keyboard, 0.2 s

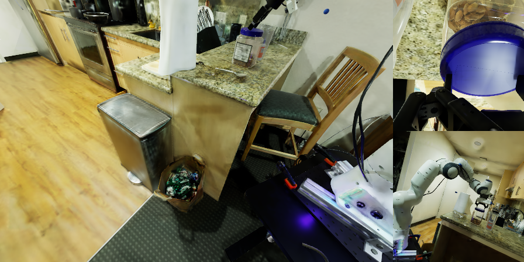R 290 131 943, -43 86 28, -52 1 -85, 79. Camera 310, 5 67 74, 100 -7 0

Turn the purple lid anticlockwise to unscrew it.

> r3 x1
